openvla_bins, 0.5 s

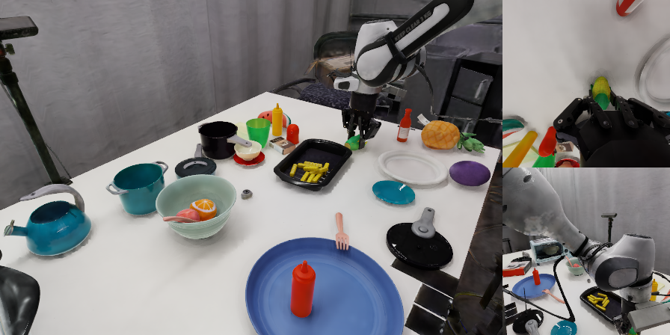R 328 -78 976, 3 85 53, 46 46 -76, 42. Camera 487, -3 -84 -53

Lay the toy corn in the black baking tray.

133 101 112 123 133 130 7
